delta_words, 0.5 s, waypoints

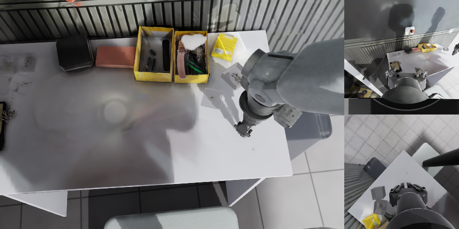R 187 890 298, 1 100 0, -64 0 -77, 15. L -459 715 143, 25 58 77, 96 -2 -29, 89. Camera 915, 0 93 37, 100 0 0

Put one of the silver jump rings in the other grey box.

R right 25 down 2 near 34 tipaway 0 open 1 L open 1
